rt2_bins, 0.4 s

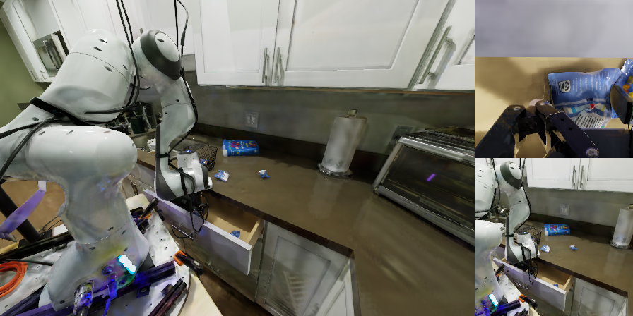R 288 99 -141, 0 0 -100, -27 96 0, 63. Camera 50 -421 448, 63 63 -45, 71 -70 1

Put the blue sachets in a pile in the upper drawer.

0 129 127 135 128 128 128 0
